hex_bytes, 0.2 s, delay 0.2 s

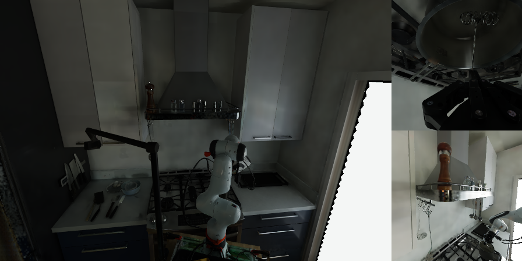R 209 861 1326, -65 73 24, -39 -4 -92, 2. Camera 1051, 0 29 96, 100 -1 0

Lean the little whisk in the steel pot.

84B80184F80B7FD7FCFFF
